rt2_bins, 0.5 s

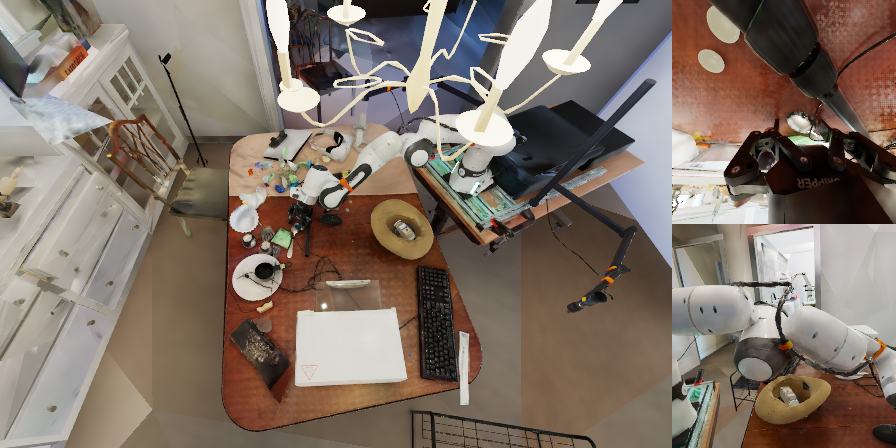R 849 -192 9, 52 16 -84, -31 95 -1, 70. Camera 991 578 1195, -24 -49 -84, -90 43 0

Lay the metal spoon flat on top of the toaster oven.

0 128 128 128 128 128 128 54
